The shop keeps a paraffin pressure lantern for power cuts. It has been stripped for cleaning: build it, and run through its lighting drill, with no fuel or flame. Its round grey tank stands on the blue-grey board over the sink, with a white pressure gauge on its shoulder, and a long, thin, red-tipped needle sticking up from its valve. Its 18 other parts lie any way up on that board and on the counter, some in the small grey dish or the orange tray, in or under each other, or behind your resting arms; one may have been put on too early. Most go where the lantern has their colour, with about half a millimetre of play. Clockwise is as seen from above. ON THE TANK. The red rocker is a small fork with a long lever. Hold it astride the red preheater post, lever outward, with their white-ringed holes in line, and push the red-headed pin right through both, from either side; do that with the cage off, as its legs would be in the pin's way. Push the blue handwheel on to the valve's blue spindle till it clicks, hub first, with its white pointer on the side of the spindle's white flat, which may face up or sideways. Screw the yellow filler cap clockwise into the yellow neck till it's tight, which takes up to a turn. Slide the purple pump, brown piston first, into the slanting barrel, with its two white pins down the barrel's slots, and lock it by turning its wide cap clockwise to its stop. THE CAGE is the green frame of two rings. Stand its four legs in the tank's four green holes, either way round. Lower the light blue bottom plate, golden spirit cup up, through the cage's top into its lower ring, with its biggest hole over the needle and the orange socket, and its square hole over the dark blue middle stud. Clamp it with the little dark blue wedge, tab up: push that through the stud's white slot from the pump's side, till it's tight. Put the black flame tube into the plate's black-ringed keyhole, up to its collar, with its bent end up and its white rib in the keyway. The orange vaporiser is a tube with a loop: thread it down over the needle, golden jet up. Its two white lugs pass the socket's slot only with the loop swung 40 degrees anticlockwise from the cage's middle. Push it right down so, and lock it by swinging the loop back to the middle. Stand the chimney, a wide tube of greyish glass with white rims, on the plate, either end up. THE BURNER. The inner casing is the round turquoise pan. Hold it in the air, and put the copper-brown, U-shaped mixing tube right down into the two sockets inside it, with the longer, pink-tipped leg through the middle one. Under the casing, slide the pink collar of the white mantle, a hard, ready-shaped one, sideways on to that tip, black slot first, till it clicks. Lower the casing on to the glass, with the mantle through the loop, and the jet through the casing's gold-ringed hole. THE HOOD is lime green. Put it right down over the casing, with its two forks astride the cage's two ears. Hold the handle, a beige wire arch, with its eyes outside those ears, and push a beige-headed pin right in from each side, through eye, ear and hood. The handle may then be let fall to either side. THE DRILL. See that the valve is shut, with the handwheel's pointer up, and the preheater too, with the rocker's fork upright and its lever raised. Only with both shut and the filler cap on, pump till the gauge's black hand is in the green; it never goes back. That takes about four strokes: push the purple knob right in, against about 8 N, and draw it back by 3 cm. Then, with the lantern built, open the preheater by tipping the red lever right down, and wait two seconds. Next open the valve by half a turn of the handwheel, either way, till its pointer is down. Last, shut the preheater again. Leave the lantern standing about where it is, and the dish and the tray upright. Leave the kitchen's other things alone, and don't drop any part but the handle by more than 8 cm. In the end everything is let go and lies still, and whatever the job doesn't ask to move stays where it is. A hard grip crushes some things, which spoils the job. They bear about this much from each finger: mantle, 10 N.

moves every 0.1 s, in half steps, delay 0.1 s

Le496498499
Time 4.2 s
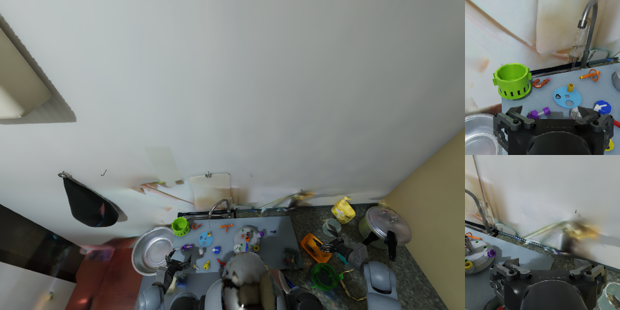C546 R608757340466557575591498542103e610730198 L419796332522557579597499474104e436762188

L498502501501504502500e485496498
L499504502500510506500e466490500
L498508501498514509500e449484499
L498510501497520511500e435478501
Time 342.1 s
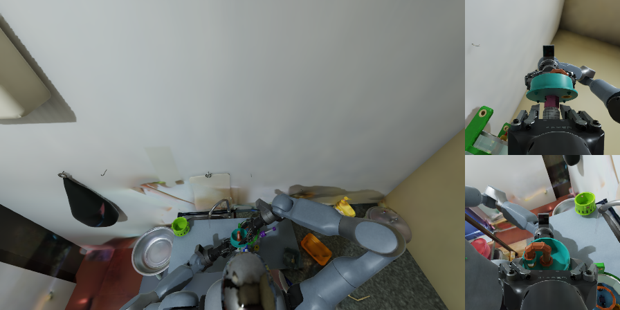C546 R497746330434572478508536593086e604645293 L502750330580442517495466406039e381765255

L447504489
L434510489
L431512487501500504500
L448520501503500518500
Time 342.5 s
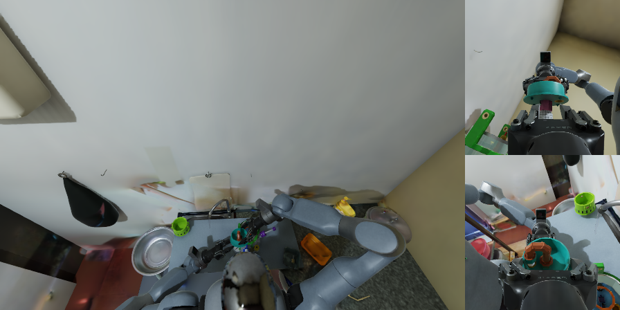C546 R497746330434572478508536593086e604645293 L492751327580442516494466406039e377759253

L465528515507500529500e470452498
R515498521509502503490 L475528522510502533495e473454506
R527498542521504506490 L476528526508502535495
R538496556525508507490 L480524525508502533500
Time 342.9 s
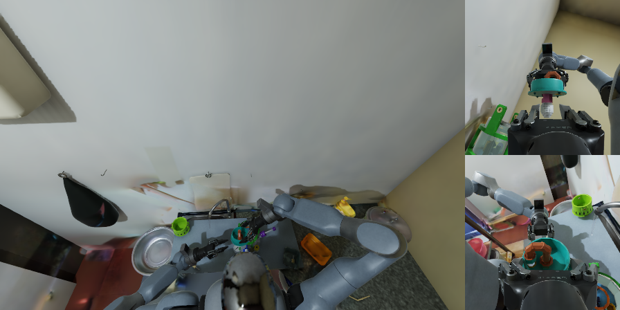C546 R499745334433572483509531595086e606647292 L485757329590458513499469405037e371749252

R538496556526508509490 L482518522509500531500
R533496547521506508490e550542472 L486514517509500522500
R533498547521506508490e553550474 L486512517509502522500
R535498554526508509490 L485520519509502529500
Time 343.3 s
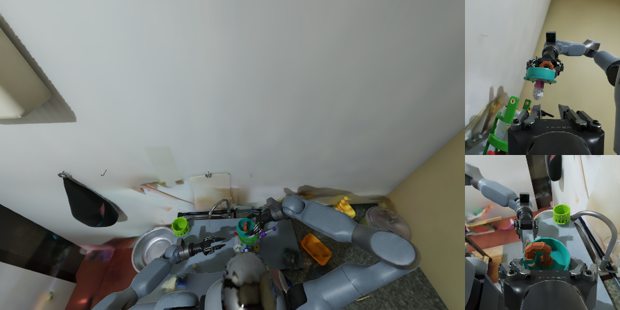C546 R507745345428570499512514598086e615653286 L481762332597476511504474404035e367741254

R529498541519508507490 L484512522509500522500
R517524522510504505490 L485512519507502525500
R511552516509502503490 L482524522508502533500
R507572504e518542526 L477522528513502536500
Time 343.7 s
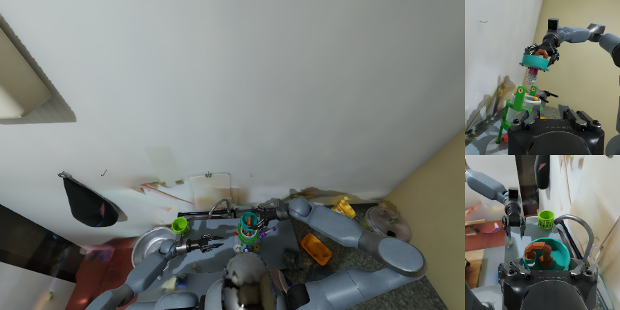C546 R512748353425566511516502599086e622660283 L478767336600495509507479403035e365735256

R500570494e516542531 L480520525512502534500
R496542493 L489506518508502520500
R496514495 L488508516508502520500
L483522520509502531500
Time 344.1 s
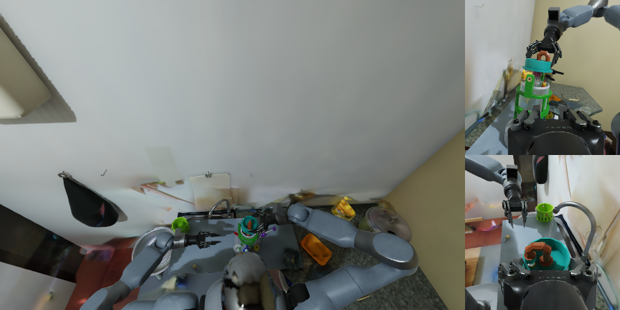C546 R513759353425566512517502599086e624666288 L475772340599515507509486401035e363730257

L478518525510502533500
L484512522510502526500
L489508518508502520500
L493502512505500511500
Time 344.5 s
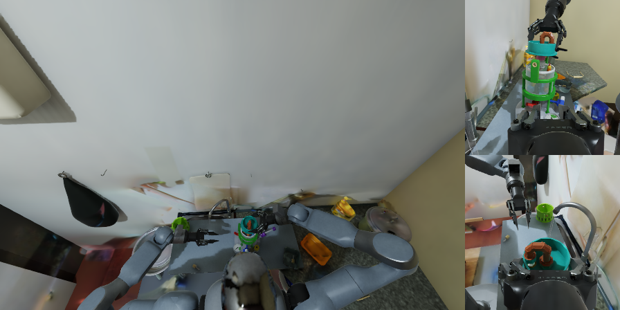C546 R512759353425565512516501599086e624666288 L470777343593537507510494401035e363728258

L495500510505500509500
L494504508504500513500
L493502511505500511500
L495500510505502509500e503508503
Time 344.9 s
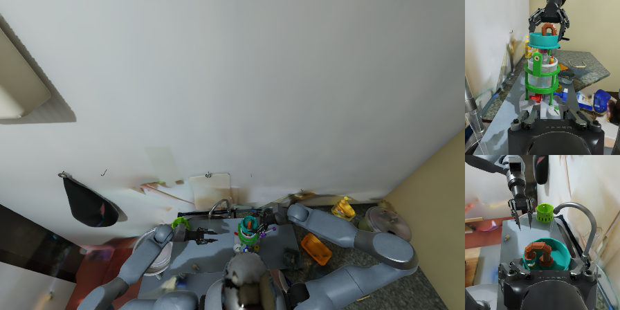C546 R512759353425565512516501599086e624666288 L469779345590542508510496401035e363728259

L495502510505502509500e503510503
L497502509505500509500
L495504506503500510500
L498498507504500505500
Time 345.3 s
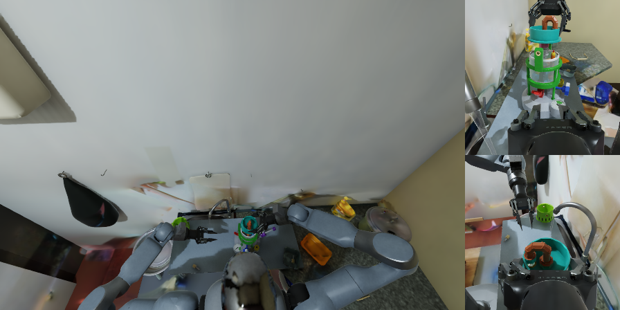C546 R512759353425565512516501599086e624666288 L468780346587549508510499401035e363729260

L500496506
L499496504
L499496504
L499496504
L499496504
L501496502
hold
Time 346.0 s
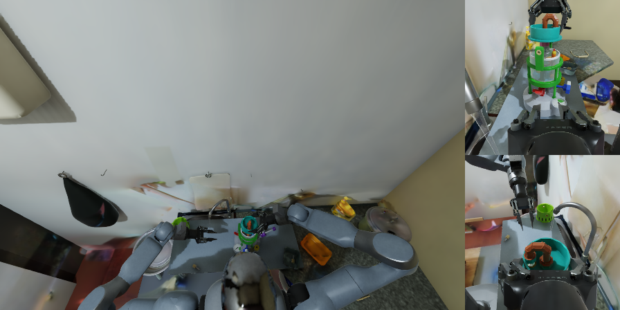C546 R512759353425565512516501599086e624666288 L468780346586549509510500401035e363729260

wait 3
R500504500499498498490
R500508500
R501514502
R502518501
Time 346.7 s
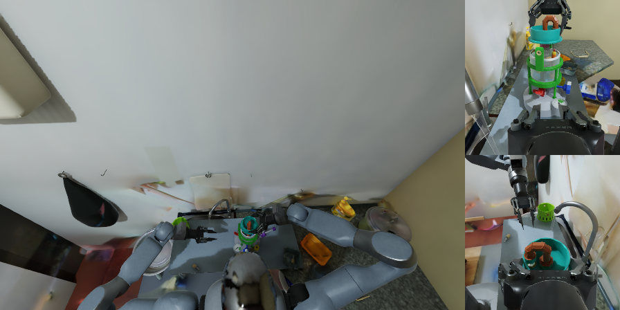C546 R512760353426566511515501599086e624666289 L468780346586549509510500401035e363729260

R502520499
R502520499
R502520499
R502520499
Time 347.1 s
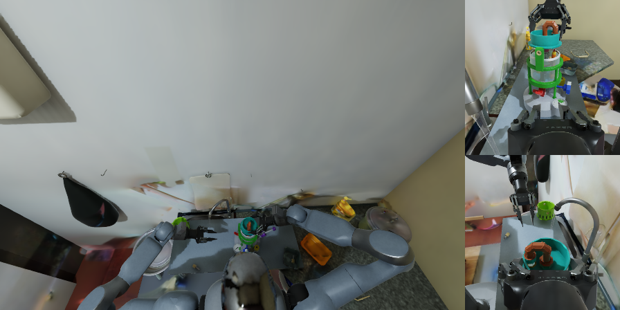C546 R512763353425566511515501599086e623667290 L468780347586549509510500401035e363729260

R502520501
R502522501
R502520501e504512507
R502516499e504512505
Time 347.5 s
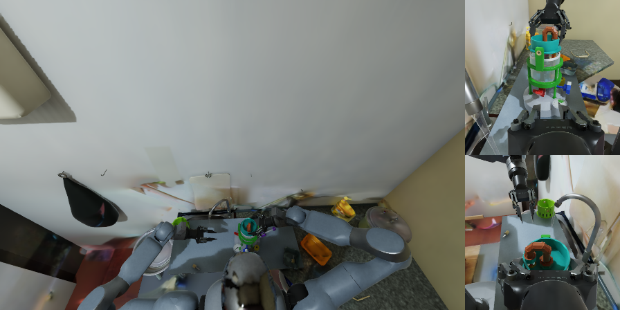C546 R512767353426566511515501599086e623668292 L468780347586549509510500401035e363729260

R501512502
R501510502
R501510502
R501510502
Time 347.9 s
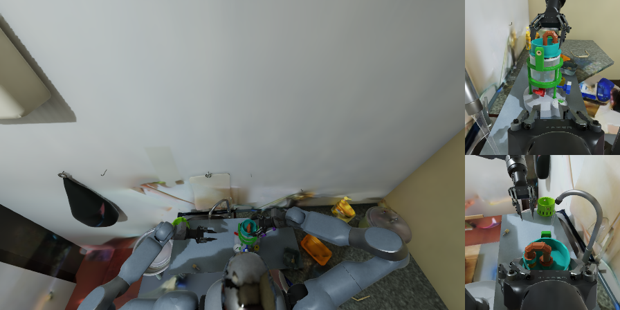C546 R512770353426566511516501599086e623669294 L468780347586549509510500401035e363729260

R502510501
R502506501
hold
hold
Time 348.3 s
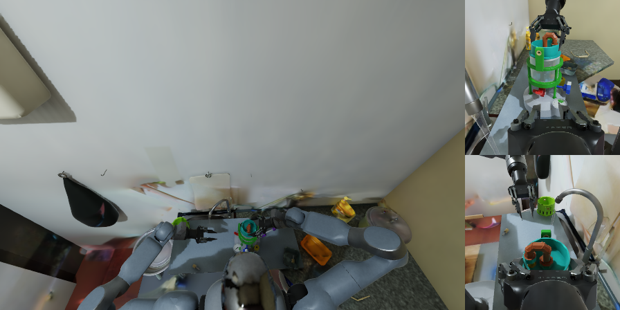C546 R512770353425566511515501599086e623670294 L468780347586549509510500401035e363729260

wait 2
R500502500
R500500500
R500500500500500500514
R500500500500500500511
R500498500500500500508
hold
